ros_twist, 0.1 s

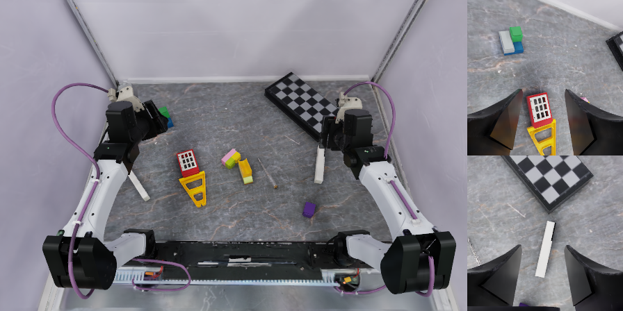R 338 -277 190, 81 1 -58, 1 -100 -1, 58. L 359 276 242, 88 -6 -47, 11 -94 33, 57. Camera -161 7 953, 49 3 -87, 1 -100 -3

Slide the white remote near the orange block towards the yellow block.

right_twist: {linear: {x: 0.013, y: 0.005, z: -0.065}, angular: {x: 0.08, y: 0.72, z: -0.14}}
right_gripper: {position: 0.056}
left_twist: {linear: {x: -0.065, y: 0.073, z: -0.074}, angular: {x: -0.01, y: 0.60, z: 0.22}}
left_gripper: {position: 0.056}
